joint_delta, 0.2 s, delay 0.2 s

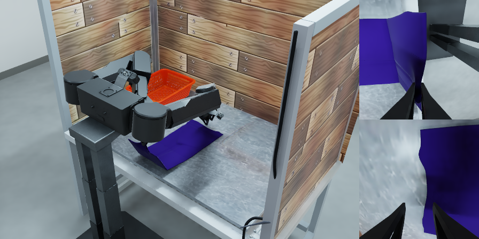R joints -79 0 116 -33 117 -39 -43, 610 -42 46, 23 -1 -97, -97 7 -23, 40. L joints 85 -3 -110 135 92 36 -70, 144 -16 162, -17 2 -99, -98 9 17, 8. Camera -787 -993 1208, 64 53 -56, 64 -77 0

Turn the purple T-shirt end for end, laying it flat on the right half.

R517476512531516487523499 L500500500500500500500492
